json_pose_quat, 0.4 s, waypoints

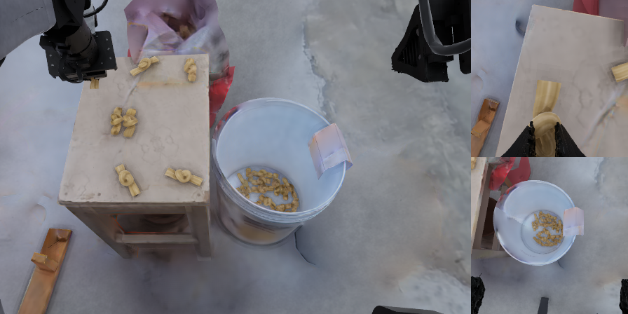R 277 -266 311, 49 3 -87, 3 -100 -1, 94. L 509 173 63, 35 8 -93, 14 -99 -4, 14. Camera 54 0 553, 46 -12 -88, -13 -99 7
{"right": {"position": [0.277, -0.266, 0.311], "rotation": [0.011, -0.967, -0.014, -0.253], "gripper": 0.094}, "left": {"position": [0.509, 0.173, 0.063], "rotation": [0.030, -0.981, -0.064, -0.181], "gripper": 0.014}}

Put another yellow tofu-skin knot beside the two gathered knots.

{"right": {"position": [0.276, -0.266, 0.311]}, "left": {"position": [0.455, 0.171, 0.070], "rotation": [-0.001, -0.976, 0.018, -0.215], "gripper": 0.013}}
